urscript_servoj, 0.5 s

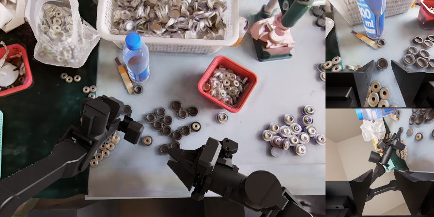R joints 48 55 22 22 -16 107, 190 -28 206, 43 88 -20, -39 -2 -92, 50. L joints -30 99 38 18 0 0, 353 109 35, 64 -36 -68, -49 -87 0, 40. Camera 149 -3 741, 28 -1 -96, -2 -100 0
servoj([0.8373, 0.9674, 0.3782, 0.3843, -0.2728, 1.8641]) # right
rq_move(106) # right
servoj([-0.5231, 1.7193, 0.6599, 0.3107, -0.0048, -0.0021]) # left
rq_move(136) # left

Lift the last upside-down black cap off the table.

rq_move(107) # right
servoj([-0.6383, 1.8955, 1.3251, -0.7784, -0.0039, -0.0064]) # left
rq_move(134) # left
